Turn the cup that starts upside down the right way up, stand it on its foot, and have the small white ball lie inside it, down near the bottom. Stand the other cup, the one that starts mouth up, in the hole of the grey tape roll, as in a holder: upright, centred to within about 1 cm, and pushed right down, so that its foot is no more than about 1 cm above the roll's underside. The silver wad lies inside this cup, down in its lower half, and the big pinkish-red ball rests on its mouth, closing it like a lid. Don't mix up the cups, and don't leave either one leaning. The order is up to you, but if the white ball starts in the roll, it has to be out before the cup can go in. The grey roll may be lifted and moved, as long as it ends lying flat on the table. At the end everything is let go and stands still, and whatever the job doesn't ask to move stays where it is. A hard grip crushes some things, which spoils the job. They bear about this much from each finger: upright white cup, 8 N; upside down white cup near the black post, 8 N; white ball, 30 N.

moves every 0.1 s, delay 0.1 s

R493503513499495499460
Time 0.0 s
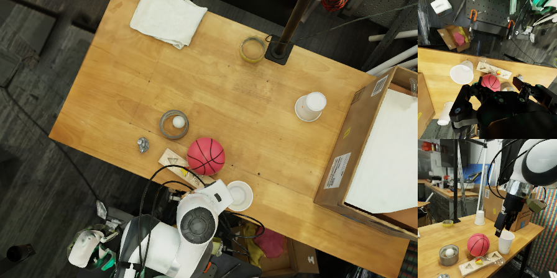C582 R491802246496599515403492522082e453708128

R486506526498490499460
R480508538497486498460
R484506535497488498464
R485507540497487498473
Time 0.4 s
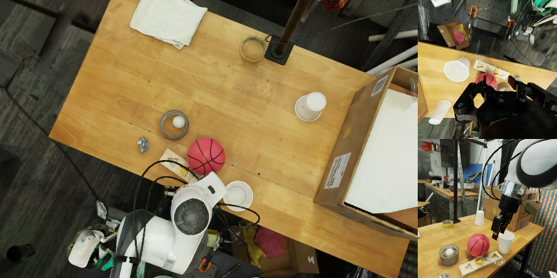C582 R487804251496599514401494515056e455706132

R484507543497485498482
R482507548497483498491
R485505540498487499500
R484506542497487499500
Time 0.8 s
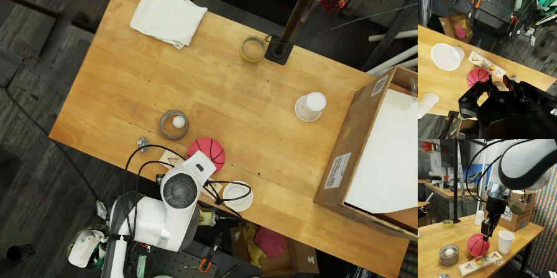C582 R482806260497599510400497502034e459702143

R483507543497485499500
R480507548497483498500
R485505540498487498500
R484507542498487498500
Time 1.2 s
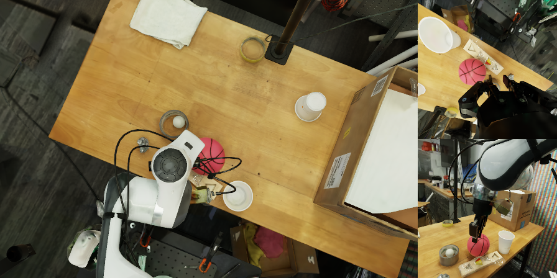C582 R477808270497600507401498489034e462699155

R484507544497485498500
R482507548497483497500
R486506539498487498500
R486508540497486498500
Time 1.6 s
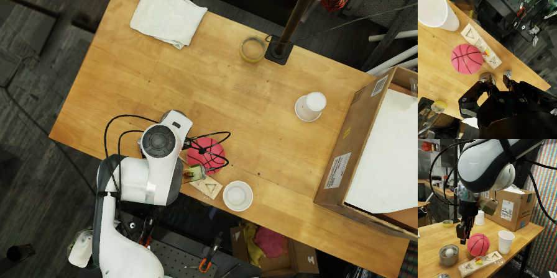C582 R470811282498600505403499475034e463699169

R486509539497486498500
R486508539497486497500
R487507535497487498500
R491511526497490498500
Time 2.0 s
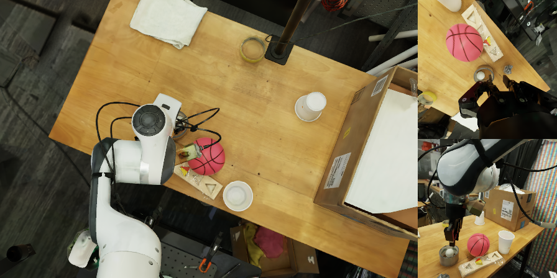C582 R466814291499600503407500463034e463700179

R495513518497493499500
R498513512498495499500
R499511509498496499500
R500509508499497499500
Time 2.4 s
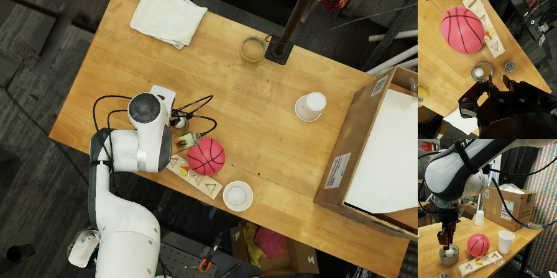C582 R465818294499600501409500460034e464702186

R499507509500497499500
R499507509501497499500
R499507510501497499500
R499506509501497499500
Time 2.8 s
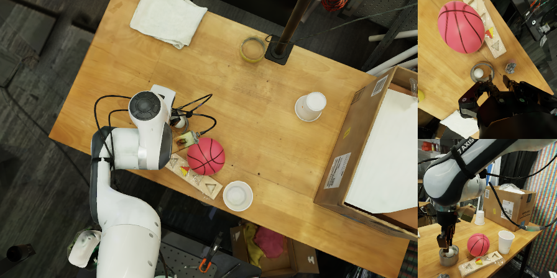C582 R465821295500600499409499459034e464703188

R499504508501497499500
R500501508
R500499507
R500497507
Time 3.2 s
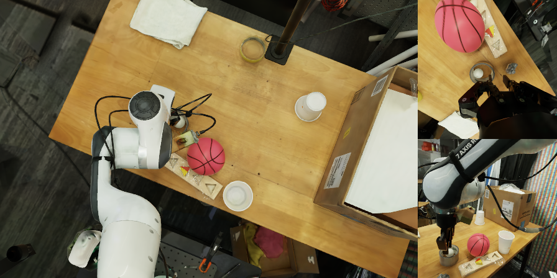C582 R464823295500600499409499458034e464703189

R500497507
R500497507
R500498506
R500499504
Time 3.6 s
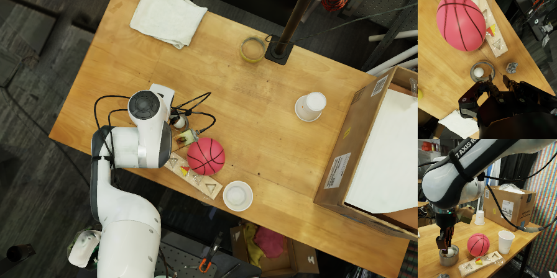C582 R464823296500600500410500457034e464703190

R500501502
hold
hold
hold
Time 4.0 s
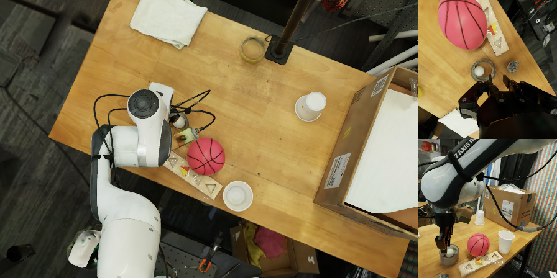C582 R464823297501600500410501456034e464703190

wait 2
R501513500
R502527500
R502536499
R503541497500501500500
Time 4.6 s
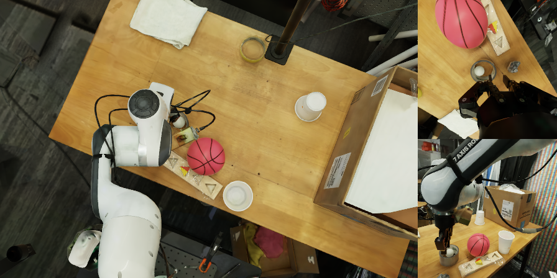C582 R464826298500600501410501456034e464704192

R503538496
R503532496
R503520496500501500466
R503510496500501500466
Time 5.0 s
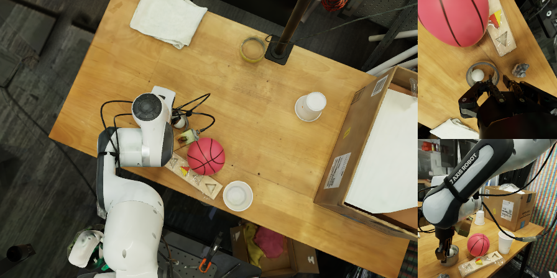C582 R464837298500600500410500456032e465706198

R503503495500501500468
R503500495500501499478
R503499495500501499487
R503500495500501500491
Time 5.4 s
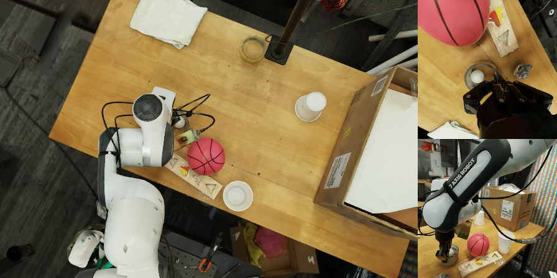C582 R464839298500600500410501456008e465707200

R503500495500502500492
R503500495500502500492
R502500495
R502499496
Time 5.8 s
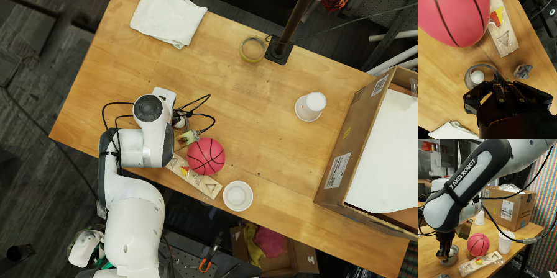C582 R465839298501600501410501456008e465707199

R501499497
hold
R499485499
R499470500
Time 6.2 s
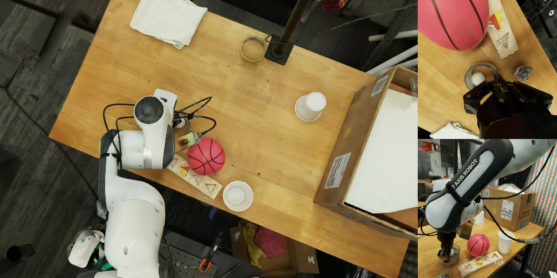C582 R465839297501600501410501457008e465706198

R500452507
R500437513
R502444527
R504456539
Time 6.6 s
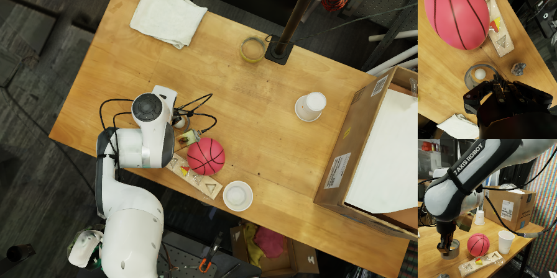C582 R466828298501600502409502458008e464705194

R505472547
R504487540
R504500545497499501492
R504508549497499501492
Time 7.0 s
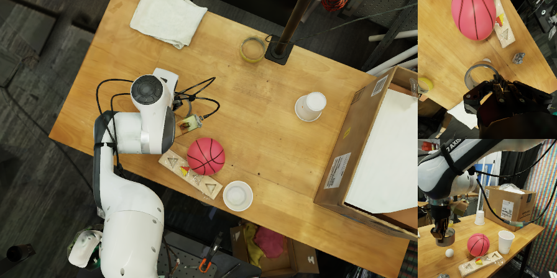C582 R468818307501600503409502459008e465705196

R505510555497499500492
R504509546497499500492
R505517545497498500492
R505524543497498500492
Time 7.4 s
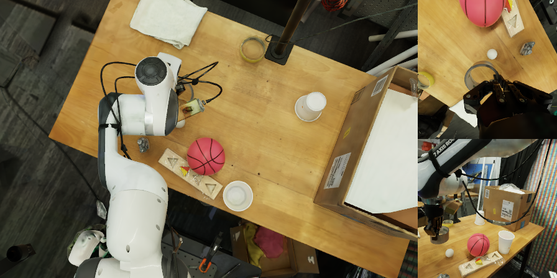C582 R469820318501600503409502459008e466710205

R505528542497498500492
R504526537497498500492
R502526528497498500492
R501524520498498500492
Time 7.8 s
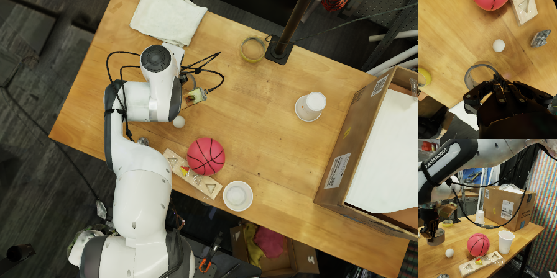C582 R471828327500600502409501460008e467717214

R500522514
R500515512
R500512512
R500511513
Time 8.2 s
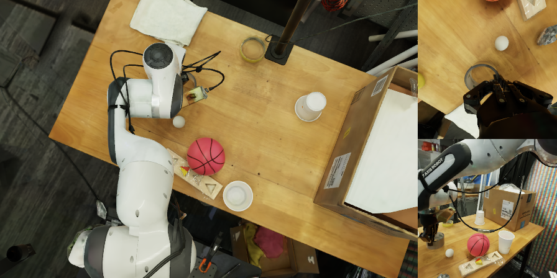C582 R471834328500600500409500460008e467720218

R500511513
R500512513
R500512512
R499513512
